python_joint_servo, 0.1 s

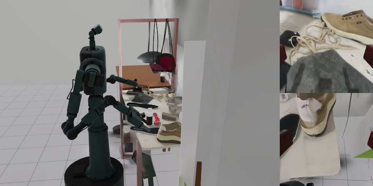R joints 75 -83 68 140 -18 -76 -158, 318 -419 140, 77 0 -64, -2 -100 -3, 86. L joints -52 -98 106 -142 23 37 -24, 401 418 113, 93 0 -36, 11 -96 27, 86. Camera 79 -1766 855, 13 93 -34, 99 -14 0
right.servo_j([1.306, -1.448, 1.187, 2.436, -0.310, -1.323, -2.756])
right.gripper.move(0.086)
left.servo_j([-0.901, -1.710, 1.853, -2.475, 0.404, 0.638, -0.416])
left.gripper.move(0.086)

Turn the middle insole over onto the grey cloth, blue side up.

left.servo_j([-0.874, -1.709, 1.862, -2.471, 0.409, 0.600, -0.408])
